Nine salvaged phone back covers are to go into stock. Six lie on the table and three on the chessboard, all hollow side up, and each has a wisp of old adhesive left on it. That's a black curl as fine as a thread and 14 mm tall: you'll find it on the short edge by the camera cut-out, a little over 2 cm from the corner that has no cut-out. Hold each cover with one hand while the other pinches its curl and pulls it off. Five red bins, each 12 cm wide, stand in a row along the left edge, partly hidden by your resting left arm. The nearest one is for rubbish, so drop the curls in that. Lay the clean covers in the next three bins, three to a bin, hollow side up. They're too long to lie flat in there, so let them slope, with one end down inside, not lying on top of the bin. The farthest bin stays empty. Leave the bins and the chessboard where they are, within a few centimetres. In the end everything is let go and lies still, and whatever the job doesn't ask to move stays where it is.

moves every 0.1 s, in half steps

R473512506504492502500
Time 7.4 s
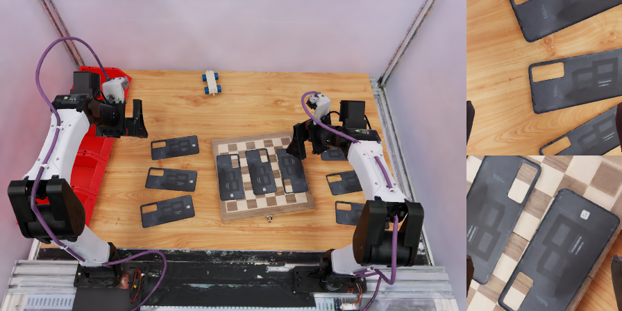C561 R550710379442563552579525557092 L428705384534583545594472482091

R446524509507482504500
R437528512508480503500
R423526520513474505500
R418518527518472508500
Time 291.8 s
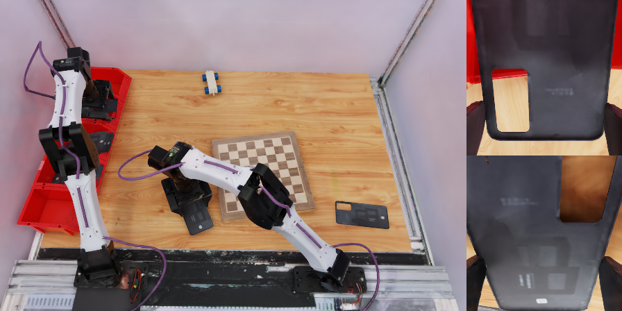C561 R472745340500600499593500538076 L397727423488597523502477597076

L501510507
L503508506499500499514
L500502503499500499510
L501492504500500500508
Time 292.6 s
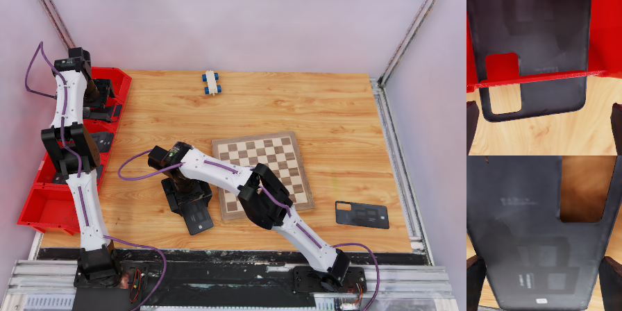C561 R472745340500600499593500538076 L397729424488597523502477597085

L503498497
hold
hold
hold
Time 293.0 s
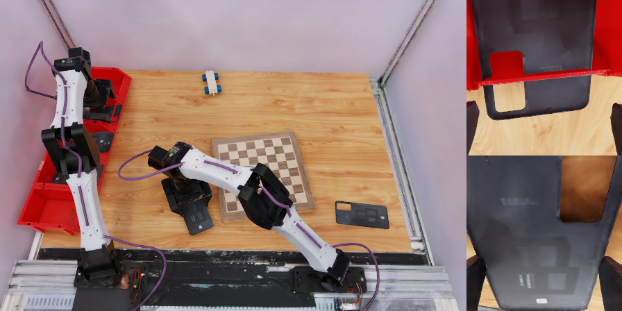C561 R472745340500600499593500538076 L397729424489597522502479598085

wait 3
R500504500 L517484498503502500500
R500508500499500499490 L534468495504506502500
R500512500 L556460481507522504500
R501516499499500496490 L573452467510538507500
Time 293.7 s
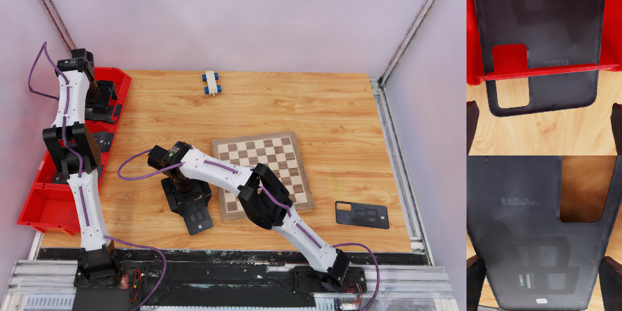C561 R471745340500600499593500538076 L401731421490598519505482598085

R503520497 L576446459515550510500
R503522497497500494490 L563432471528556512500
R504524499497502494490 L550442480532560511460
R504524499497502494490 L545458480529562511460
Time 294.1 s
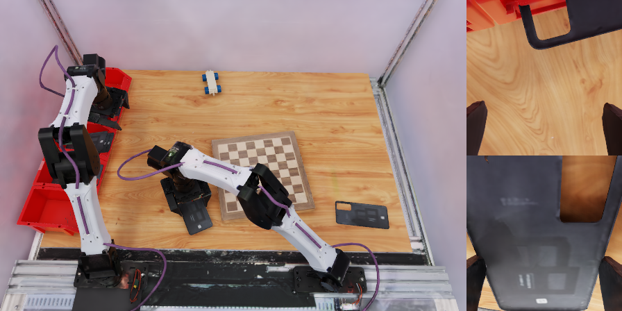C561 R471746341500600499593500538076 L410726413491597525528479594061

R506524497497500494514 L545472480529564511460
R506522497497500494500 L549480479527566511475
R506520497504500499500 L552476476527566511480
R506518497511500500492 L552470479529566511491
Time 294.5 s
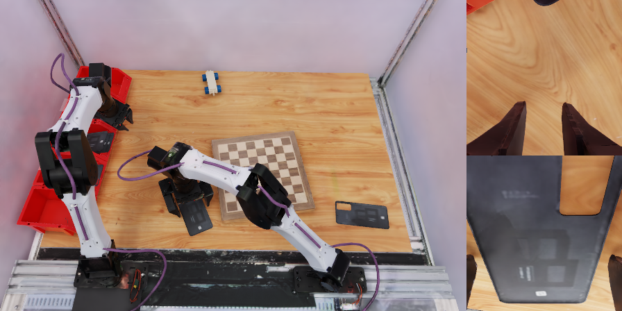C561 R471747341500600499593500538088 L416728406495595531552476582023

R509518495524502505490 L552470476529566511500
R510506496538502511493 L552472473528568509500
R506506495549500514500 L552474473528568509500
R501506499555500517500 L552478473528568509500
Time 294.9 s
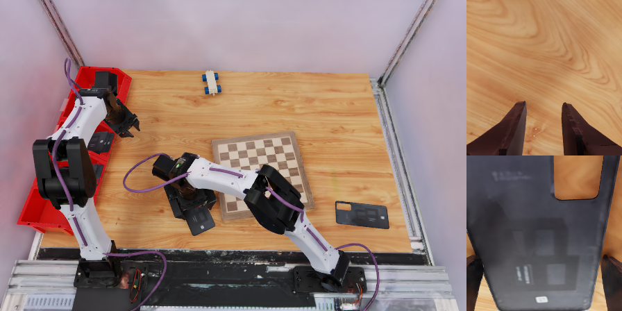C561 R474747338496599512592499539079 L422728400501593538574474562023

R496508504556502519500 L553480469527566508500
R497510508556504519500 L553478469527566508500
R498512510556504519500 L553478469527566508500
R500514508556504519500 L555480468528568507500
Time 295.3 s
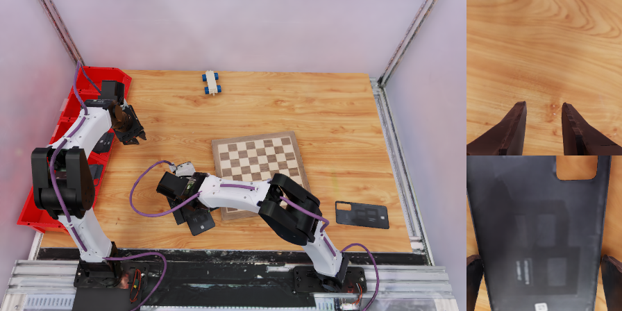C561 R474746338486593535592499540079 L428729393509591541589474538023

R503518506556502519500 L555482465528568507500
R504520504556502519500 L556484464527568508500
R507524504555502517500 L555484465527568508500
R507526502553502516500 L556484467528568507500
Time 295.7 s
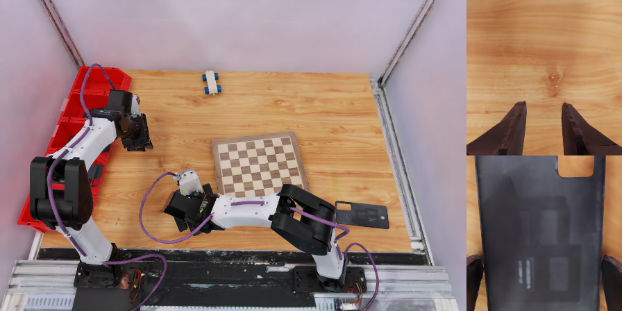C561 R473745338476579557592499540079 L435729386517589543597476510023

R511530503552502514500 L555486462527566505500
R518532502553502513500 L555486459525566507500
R525536501548500507500 L557486461525566507500
R527538499542500504500 L558488460527568505500
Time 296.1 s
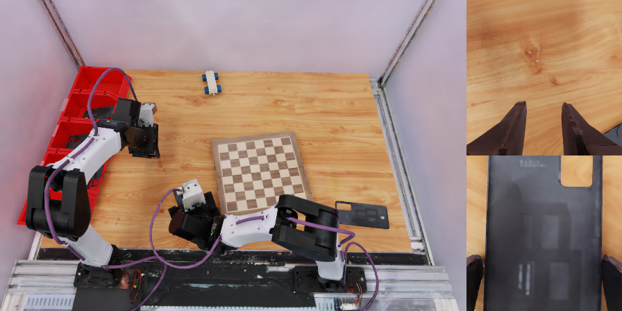C561 R471744338467558574592500540079 L441730379526587542596480482023

R533546497526498495500 L555492457525568504500
R540554496513500488500 L554494455524566505500
R543562493503498480490 L554494458524566505500
R550570489497498476490 L555496457525566504500
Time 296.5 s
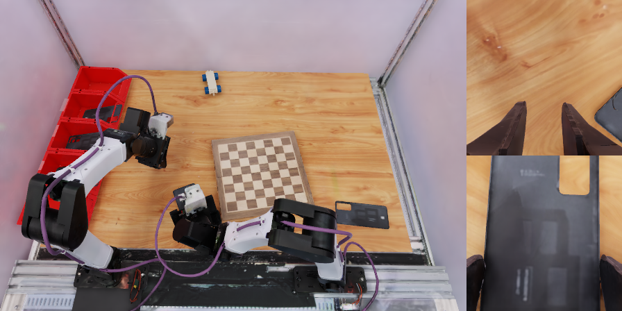C561 R471744339465550579591500540077 L447731372533586538588486455023

R550570486495498474492 L554502458524566502500
R550570486495498474494 L552504457523566504500
R550570486495498474494 L552508459523566504500
R551570485495498474494 L551510461521564502500
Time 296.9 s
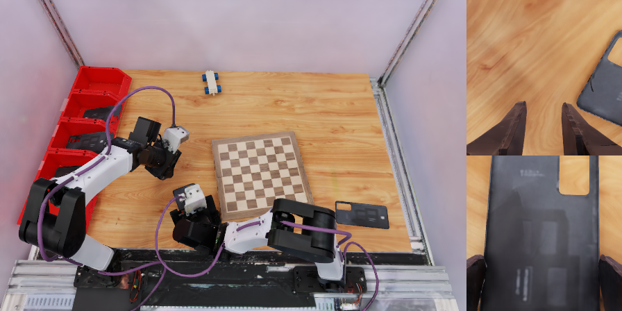C561 R471744339465550579592500540076 L453734365539586532573493432023

R551570485495498474504 L539506472518550499500
R551570485495498474500 L533504477519546496500
R551570485495498474500 L532502481519540496500
R551570485494498473500 L532504478517540495500
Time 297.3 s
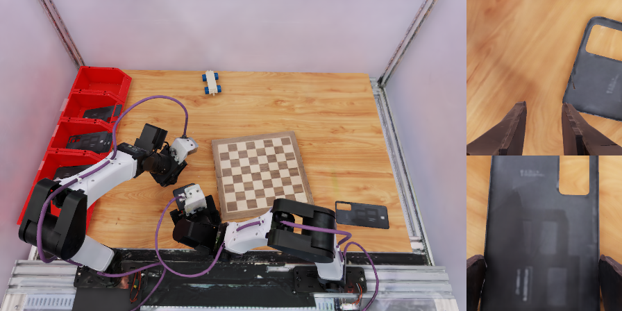C561 R471744339465550579592500540076 L456737361542587528559497419023

R551570485494498473500 L533502480514536495500
R551570485494498473500 L526498487513530493500
R551570485495498474500 L524498488513526493500
R551570485494498473500 L525502485513526493500
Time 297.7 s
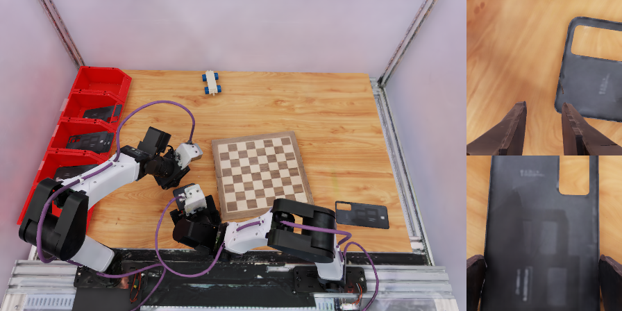C561 R471744339465550579591500540076 L457738360544586525551500414023

R551570485494498473500 L526506481511526495500
R551570485494498473500 L527506483510528493500
R551570485495498474500 L524500488510522493500
R551570485495498474500 L520498492509518492500
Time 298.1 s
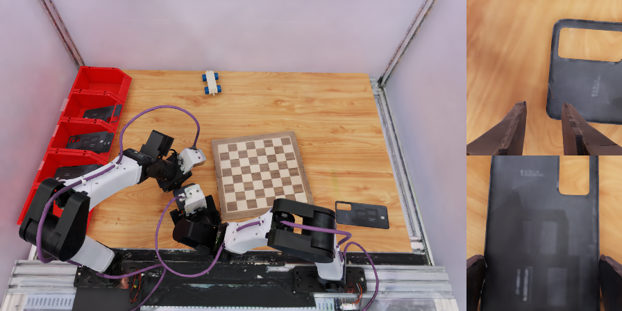C561 R471744339465550579591500540076 L459739358545586524544502410023

R551570485494498473500 L517498492506514492500
R551570485494498473500 L514498492506512492500
R551570485494498473500 L516498491506510492500
R551570485494498473500 L513498491506510492500
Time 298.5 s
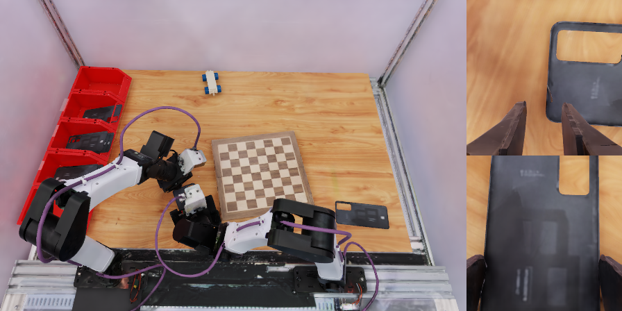C561 R471744339465550579591500540076 L459740358546586524542503409023

R551570485494498473500 L512496492504508493500
R551570485494498473500 L511490498504506493500
R551570485495498474500 L508490503504504496500
R551570485494498473500 L504496502
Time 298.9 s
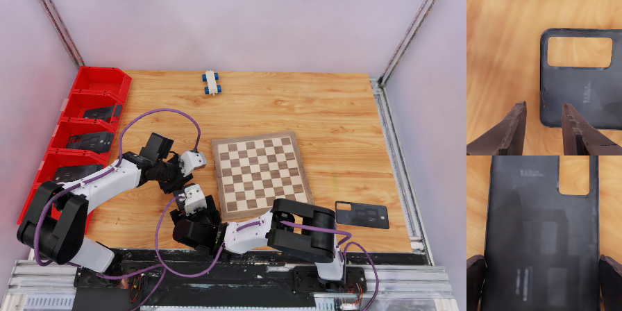C561 R471744339465550579591500540076 L461739358549584524539503408023

R551570485494498473500
R551570485494498473500
R551570485494498473500
R551570485494498473500
R556576483492498471500 L494506500
R559582481491496470500 L492510500496496501500
R562584478490496469500 L490518501493496504500
R564586478490496466500 L489522502491496505500
R564588478490496466500 L489526502491494505500
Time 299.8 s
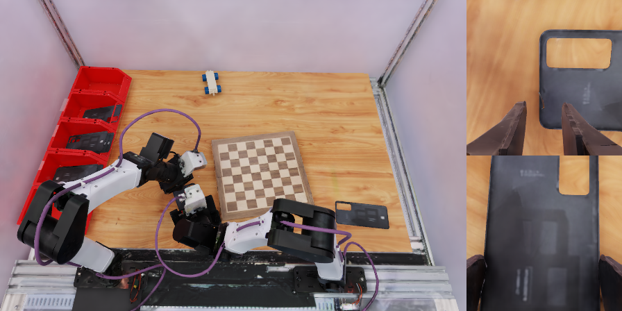C561 R471744339465549579591500540076 L461739357549584523539503408023

R564588478490496466500 L489528502489496505500
R564588478490496466500 L490526504491496505500
R564588478490496466500 L491524505491496505500
R564588478490496466500 L493520507493496504500
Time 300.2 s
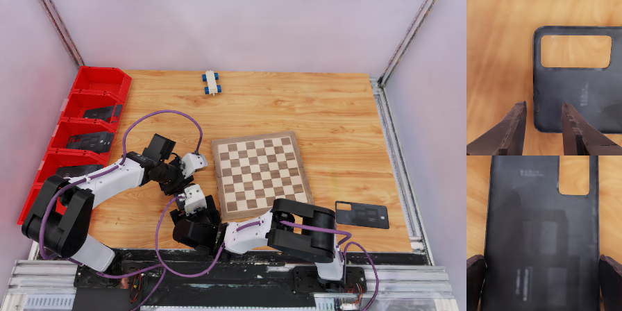C561 R471744339465549579591500540076 L460742356547586520539500408023

R564588478490496466500 L494516508493496504500
R564588478490496466500 L494512511494496503500
R564588478490496466500 L494508511
R564588478490496466500 L495504513
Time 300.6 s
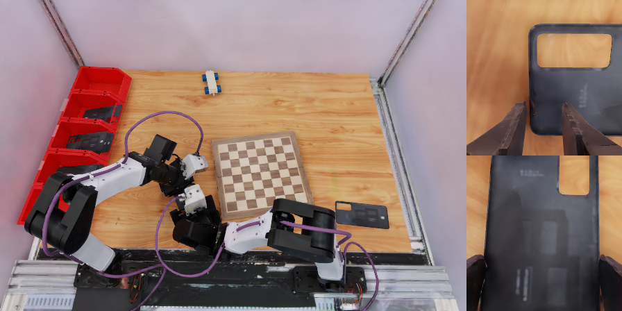C561 R471744339465549579591500540076 L460744356546587518539499408023

R564588478490496466500 L497500514
R564588478490496466500 L497500514
R564588478490496466500 L497500511
R564588478490496466500 L497500506
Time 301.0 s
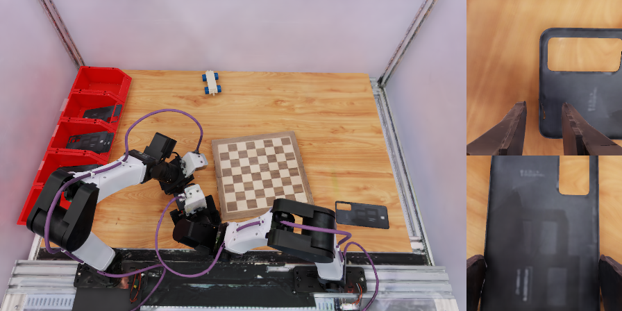C561 R471744339465549579591500540076 L460744358546587519540499408023

R564588478490496466500
R564588478490496466500
R564588478490496466500
R564588478490496466500 L499502499500498500477
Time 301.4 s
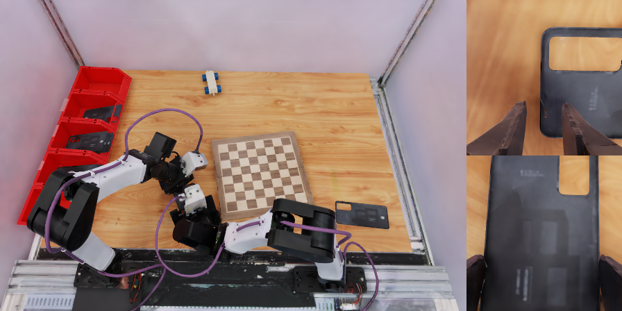C561 R471744339465549579591500540076 L460744358546587519540499408019

R564588478490496466500 L499500499500498500477
R564588478490496466500 L499500499500500500485
R564588478490496466500
R564588478490496466500
R564588478490496466500
R564588478490496466500 L503496506503500497499
R564588478490496466500 L507490510504500496499
R564588478490496466500 L508482512509500495499
R564588478490496466500 L509474516513500493499
R564588478490496466500 L508462517514500492499
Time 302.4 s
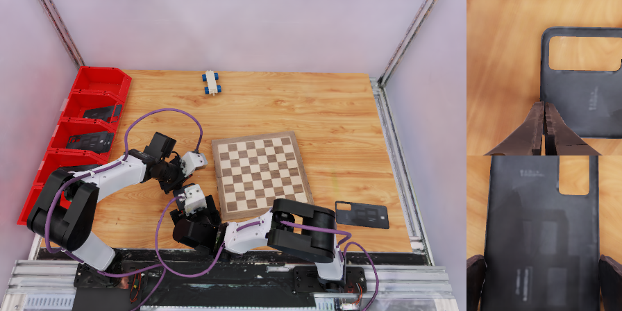C561 R471744339465549579591500540076 L460744358546587519540498408001

R564588478490496466500 L505450517519498491499
R564588478490496466500 L504442519522498491499
R566588477490496466500 L501438518522498491499
R566588477490496466500 L498458513516498493499
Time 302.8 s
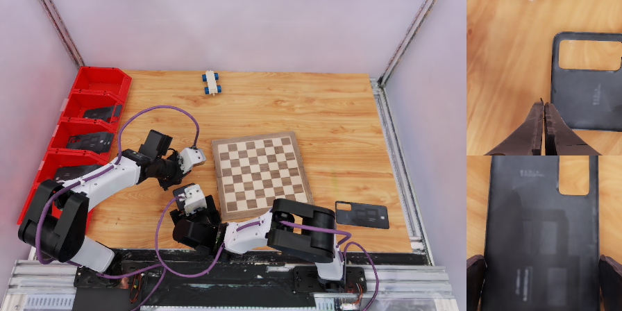C561 R471744339465549580592500540076 L460737360549583526541504409001

R566588477490496466500 L498480507509498497499
R566588477490496466500 L499492501
R566588477490496466500 L499492501
R566588477490496466500 L499492501
R566588477490496466500 L499492501
R566588477490496466500 L499494501
R566588477490496466500 L500494500
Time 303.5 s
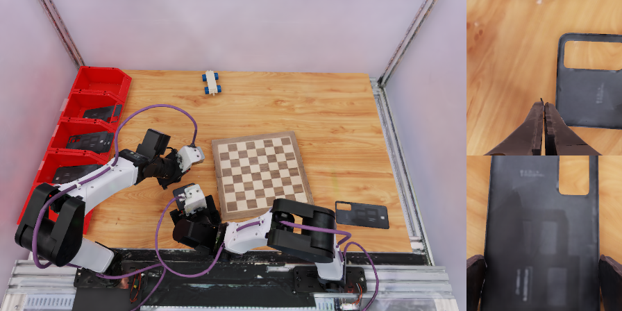C561 R471744339465549580592500540076 L460735360550582528541506409001

R566588477490496466500
R566588477490496466500
R566588477490496466500 L499506499
R566588477490496466500 L497506500
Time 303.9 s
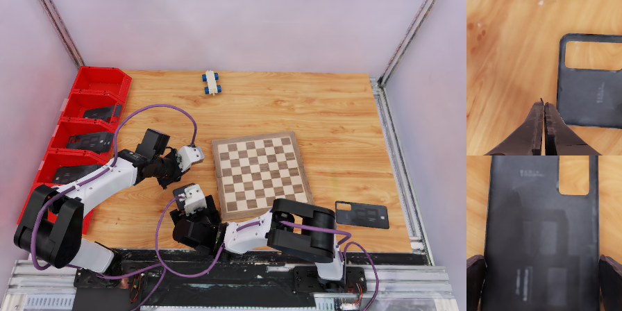C561 R471744339465549580592500540076 L460735360550582528541506409001

R566588477490496466500 L497506500
R563588477488496467500
R566588477490496466500
R566588477490496466500
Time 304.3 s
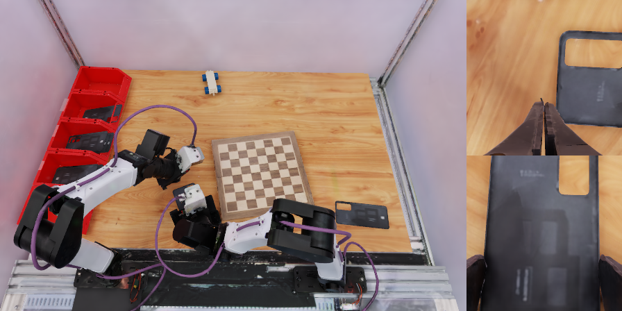C561 R471744339465549580592500540076 L460735360550582528541506409001

R566588477490496466500
R566588477490496466500
R564588478490496466500
R566588477490496466500
R547564483492496474500 L489498497497494500499
R529540490495498486500 L476492495497488500499
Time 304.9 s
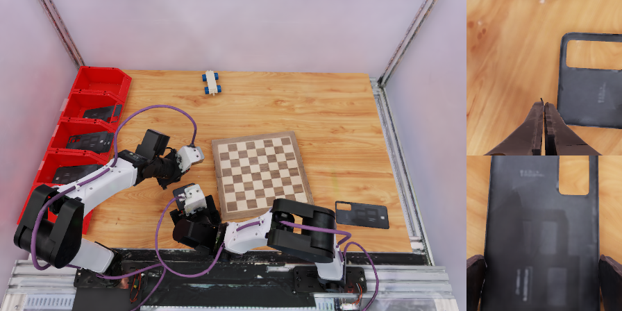C561 R471744339465549580592500540076 L460735361550582529542506410001

R519524494496498490500 L471490492497486500499
R510512496499500496514 L447478487497474500499
R501502499500500500500 L428472482497466500499
R500498500500500500496 L431476479494468500499
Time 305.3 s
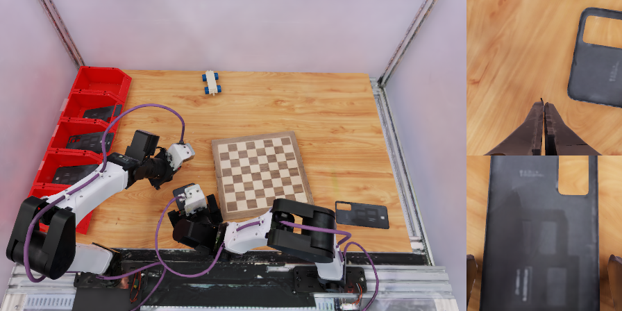C561 R471744339465549580592500540087 L452732360547581536553507416001

R494492503501500504500 L426476476493464501499
R491484505503502506500 L423480473490462501499
R491482505504502507508 L433488472487468501499
R486474508505502511516 L426484471487466501499
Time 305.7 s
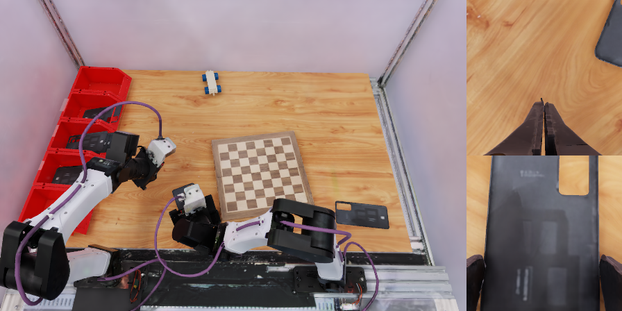C561 R470744339465549579591500540081 L442728359540580544568506427001

R483464511508504514515 L425482469487464501499
R483462511507504516506 L433486469487468501499
R483440511509504522500 L429480471490466501499
R487420509510504526500 L427478469489464500499
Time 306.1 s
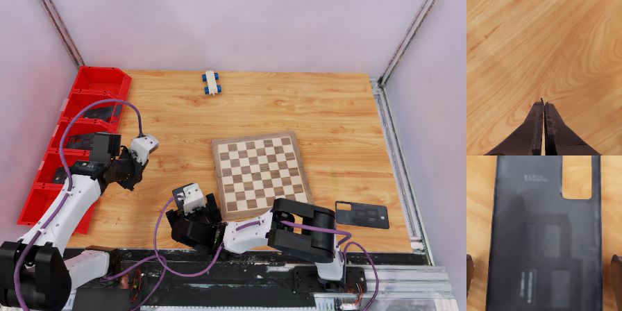C561 R469742339464549580591502540092 L431725356532582548580504440001

R490416510510504526500 L436482472489468500499
R519416509505500517500 L432478474492466500499
R551432507500494503500 L434472477493468498499
R568454502499490493500 L438470481494470500499
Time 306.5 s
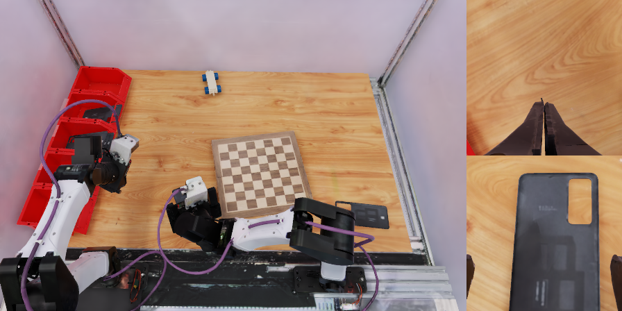C561 R470729340459544580591510541092 L420723353523583550590502456001

R588476500495486483500 L438466484496470498499
R596498495492482474500 L442468485496472498499
R606510491490478469500 L438470484496470498499
R584514490492482474500 L455474487499478499499
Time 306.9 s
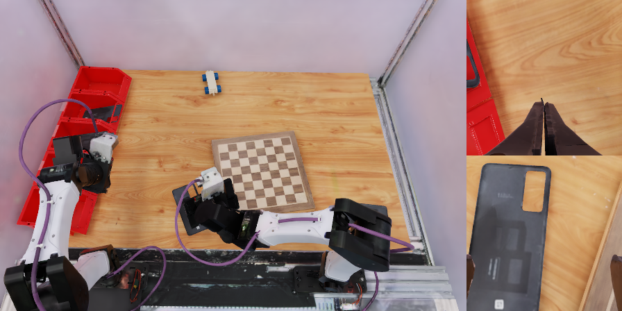C561 R483724341458549576588504547092 L410721351515584552596501472001

R582516489491482476500 L458476487499480499499
R584524487490480474500 L452476487499478499499
R602530486488478470500 L441476487499474499499
R582524489492482477500 L454476491499480499499
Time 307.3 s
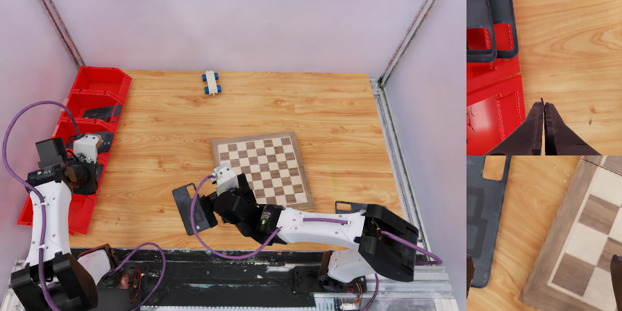C561 R495723341458556571585498552092 L402720349507585552599500486001

R580522486491480478500 L456480491499482499499
R581526484489478477500 L452486490497480497499
R600532484487476471500 L440488488497474497499
R580528486489482477500 L454488491497482497499
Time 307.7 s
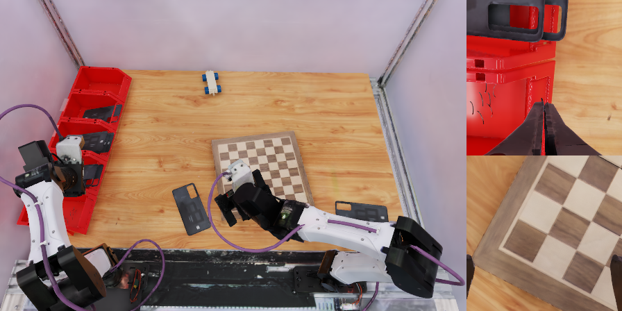C561 R507723341458562566581494558092 L393719346500585552600500500001

R576528481489478477500 L455488493499484499499
R580534480490476474500 L451488494499482499499
R598536479487474471500 L439490491497476497499
R580530483489480477500 L451490494499482499499
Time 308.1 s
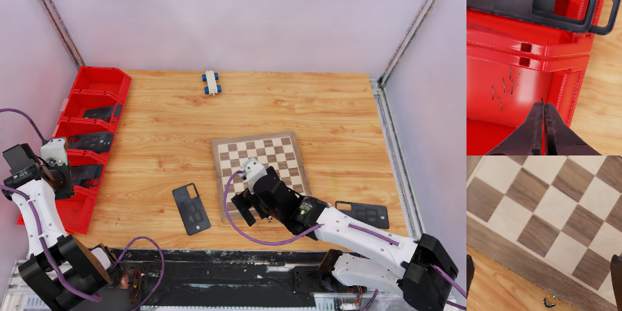C561 R519723341460568561577489563092 L386720344494586550599499513001

R573530478489476477500 L451502497499484499499
R576536476485474475500 L448516497500482500499
R590536476484472471500 L432528495500478500499
R574532480488478478500 L445524500501482501499
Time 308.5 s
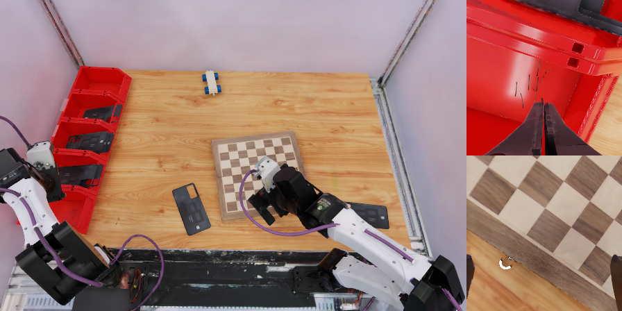C561 R531723341463574556572485568092 L378722342489587548597498524001

R567530475487472480500 L462534500501490501499
R569528477485470478500 L477540502
R584528479484470477500 L480550499
R561520481488474481500 L483540502500498500499
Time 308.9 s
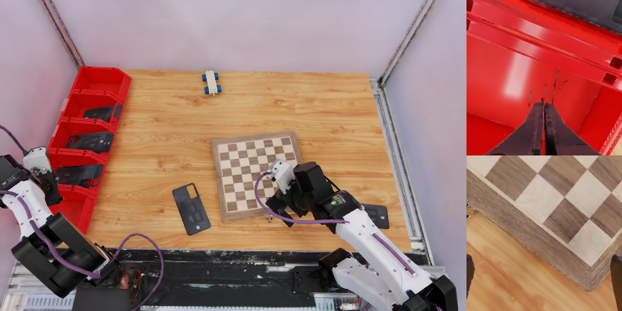C561 R545726339468582548566483573092 L374729342488587547596498529001

R554512482491470484500 L486530505
R556504486492468486500 L487520507
R575500493491468484500 L490520504
R555498495495472489500 L493520501
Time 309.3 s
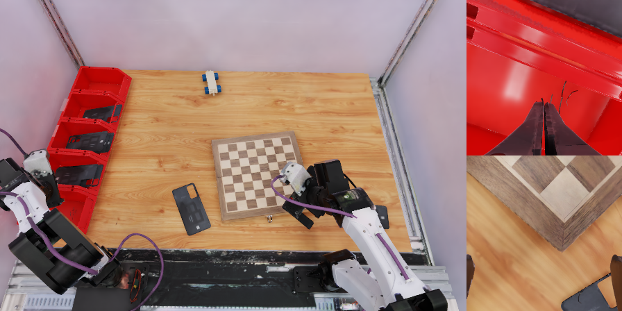C561 R557727338473587542559481578092 L373732342486587548596499529001

R550502492493468487500 L496514501500504500527
R553506489491466487500 L497508503500504500527
R572506493488468484500 L499504501500504500523
R555504495492472488500 L500506500
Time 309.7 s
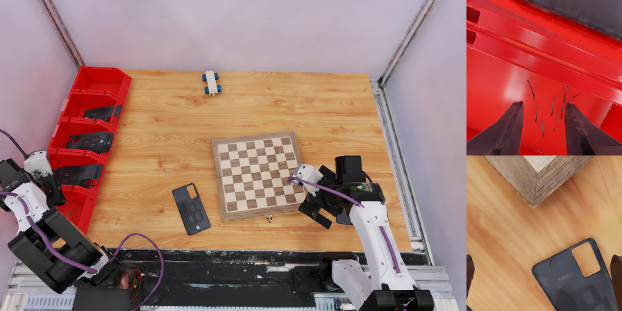C561 R568727337477591535552481583092 L373732342486586548596499530027

R551506493492468488500 L500506500
R554506493492466488500 L501506499
R572504495491468484500 L501504499
R555506498492474488500
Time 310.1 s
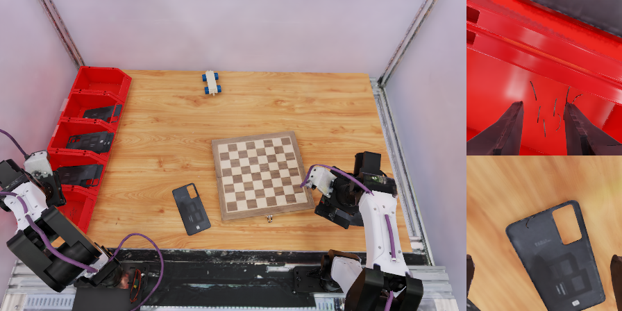C561 R579727336481594529542481589092 L372733342486587548596499529027

R554510496492470488500
R561512495491470484500
R582516494488472481500
R564514495491476484500
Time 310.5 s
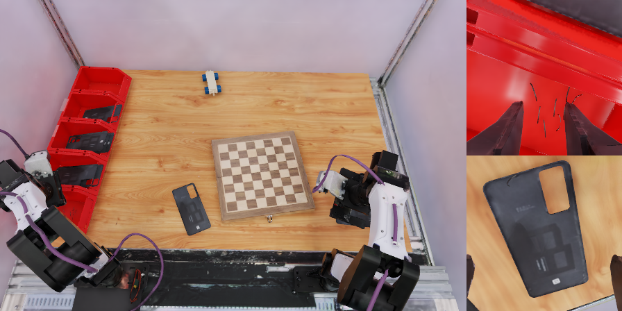C561 R590728336485596524533482593092 L372733342487587548596499528027

R557532496489474483500
R548544496491474481500
R551554496491476481500
R550558495489480483500
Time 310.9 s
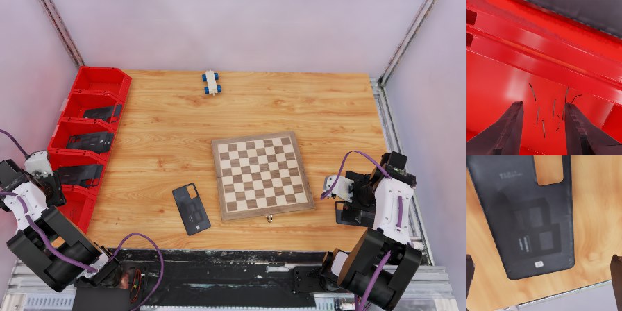C561 R597732336491598519522483596092 L373733342487587548596499528027

R531550490489484488500
R519548491489486494500
R512548489489490500500
R506552486486492502500
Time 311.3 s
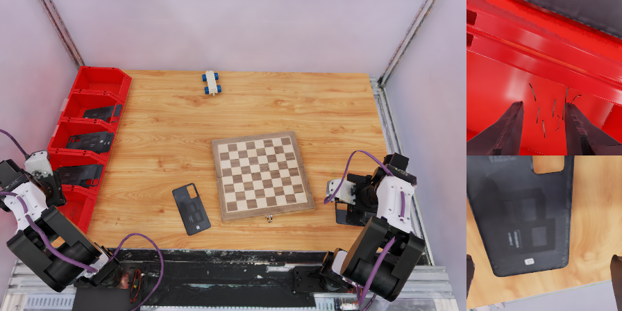C561 R601736337494598516516485598092 L373733342487587548596499528027

R503552483486494502500
R501546483487494504500
R501542483489496502500
R499538482489498502500
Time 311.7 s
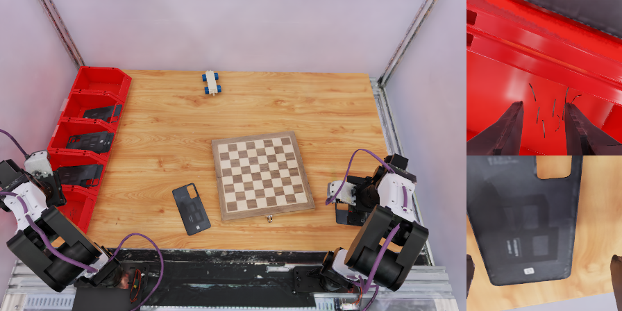C561 R603739337493599513514488598092 L373733342487587548596499528027

R496538481487498507500
R494538481486498508500
R492534480486498508500
R493526484490498507500
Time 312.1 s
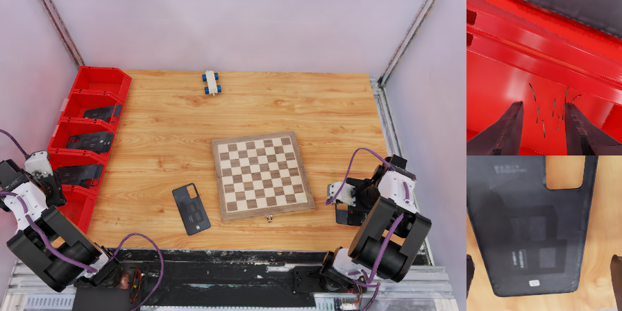C561 R603743336491599509514493599092 L373733342487587548596499528027

R495516489494498503500
R495514489
R495514489
R495514489
R495514489
R495514489
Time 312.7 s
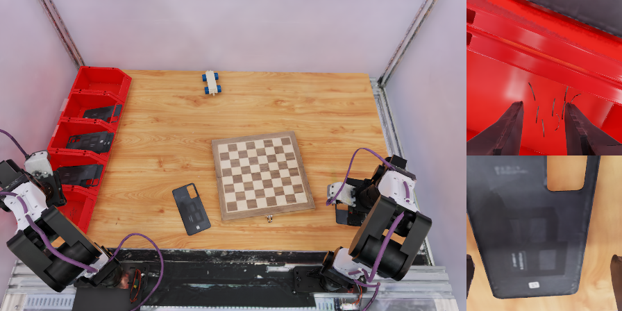C561 R603743336490599508513493599092 L373733342487587548596499528027

R495512489
R496508490
R497504494
hold
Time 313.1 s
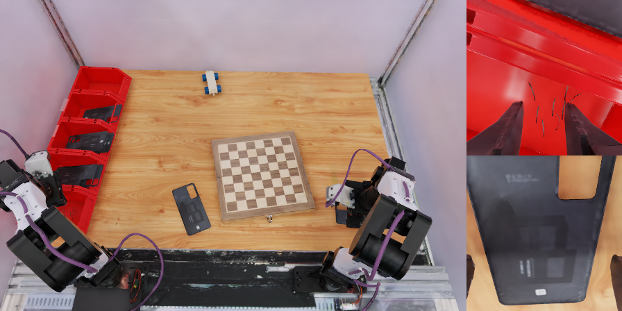C561 R602745335490599506513495599092 L373733342487587548596499528027

hold
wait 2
L503476500
L506454500
L533420497
